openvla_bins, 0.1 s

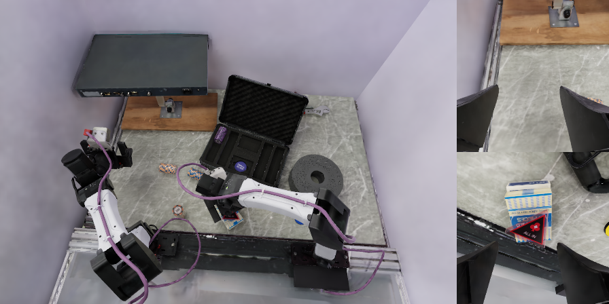R 1 209 860, -9 30 95, 88 -42 21, 78. L -392 -9 859, 3 -67 74, 100 4 -1, 83. Camera 956, 2 -46 -89

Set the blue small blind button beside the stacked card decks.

143 127 128 130 125 127 232 128 128 128 128 128 128 244
